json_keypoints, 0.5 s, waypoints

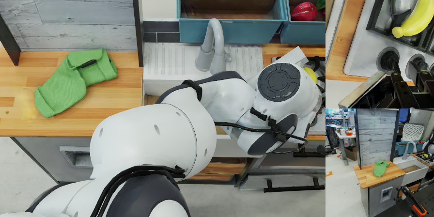R 613 -557 55, 21 -49 -84, 35 -77 53, 18. Camera 230 -196 922, 41 0 -91, 0 -100 0
{"arm": {"points": [587.5, -498.3, 156.4, 606.2, -542.6, 44.8, 619.5, -572.0, 65.2]}}

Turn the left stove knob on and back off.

{"arm": {"points": [588.2, -495.9, 152.9, 606.2, -539.6, 40.9, 618.7, -569.8, 61.4]}}
